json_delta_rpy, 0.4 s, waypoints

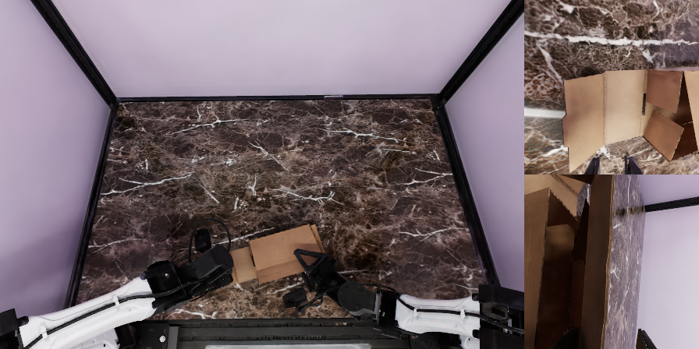R 180 -31 102, 65 69 -33, 37 9 92, 42. L 156 157 73, 26 -33 -91, 27 -88 40, 15. Camera 40 58 908, 42 0 -91, -1 -100 -1

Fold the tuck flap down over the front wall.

{"left": {"position": {"x": 17.2, "y": -22.1, "z": 21.7}, "rotation": {"roll": -13.2, "pitch": -7.5, "yaw": 1.8}, "grip": 0.16}}
